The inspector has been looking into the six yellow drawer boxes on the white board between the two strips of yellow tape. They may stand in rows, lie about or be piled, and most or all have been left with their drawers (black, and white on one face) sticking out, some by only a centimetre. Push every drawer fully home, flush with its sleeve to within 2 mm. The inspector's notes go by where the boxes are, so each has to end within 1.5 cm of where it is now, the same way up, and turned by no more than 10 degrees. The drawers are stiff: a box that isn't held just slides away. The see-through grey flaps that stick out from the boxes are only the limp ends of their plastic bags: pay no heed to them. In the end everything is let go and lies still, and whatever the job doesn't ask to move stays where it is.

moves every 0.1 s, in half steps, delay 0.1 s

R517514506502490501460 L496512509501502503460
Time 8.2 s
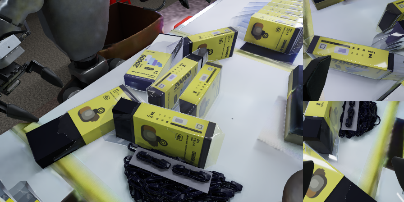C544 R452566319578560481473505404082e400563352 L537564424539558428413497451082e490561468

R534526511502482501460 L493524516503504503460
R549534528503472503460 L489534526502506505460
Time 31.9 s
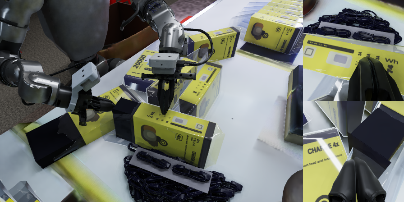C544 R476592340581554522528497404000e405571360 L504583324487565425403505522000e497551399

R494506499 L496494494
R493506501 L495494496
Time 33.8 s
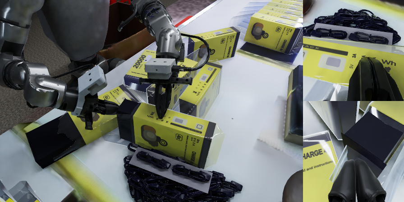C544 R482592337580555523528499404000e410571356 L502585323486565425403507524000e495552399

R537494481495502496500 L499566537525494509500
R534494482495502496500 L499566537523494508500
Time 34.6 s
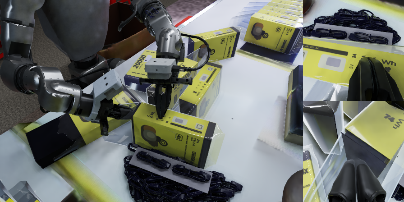C544 R489592334580555523529498404000e417571352 L502585323485565425403507525000e495552399

R522494490 L498566539523492508500
R519494491 L499564537523492508500
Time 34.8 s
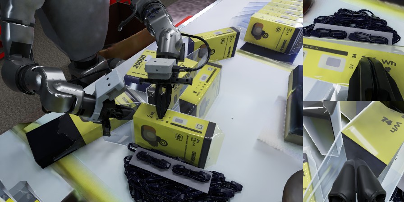C544 R490592334580555523529498404000e418571352 L502585323486564425403507524000e495552399

R517492490495504496500 L497562536525494509500
R515490491495504496500 L498566539526494510500
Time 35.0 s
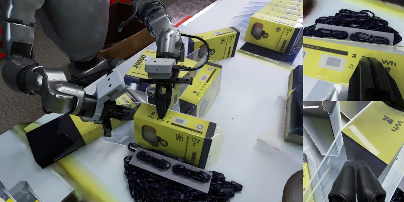C544 R490593334580555524529499404000e418571351 L503585323486564425403507524000e495552399

R515490491494504495500 L496566538525494509500
R515490491494504495500 L496564538525494509500
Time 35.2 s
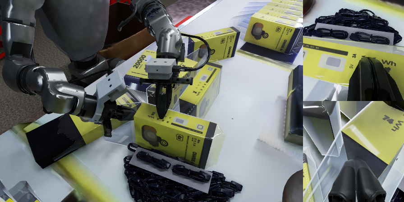C544 R490593334580555524529499404000e418571351 L503585323486565425403507524000e495552399

R515490491494504495500 L496564538525494509500
R515490491494504495500 L496566538525494509500
R515490491494504495500 L496566538525494509500
R515488491494504495500 L496564538525494509500
R506492496495502496500 L498540528517494506500
R496494500 L503516519512496503500
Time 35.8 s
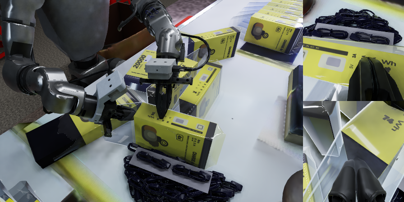C544 R490593334580555523529499404000e418571352 L503585323487565425403508523000e495552399

R487496505497502497500 L503492508504498502500
R480496511500500500500 L502472495496500500500
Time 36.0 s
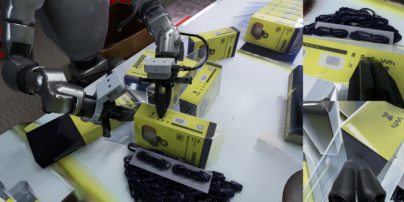C544 R488594334580556522528498404000e417571352 L502585324487567427403507523000e496552399

R461484500501504503500 L491468505
R442474487500508504500 L478466514
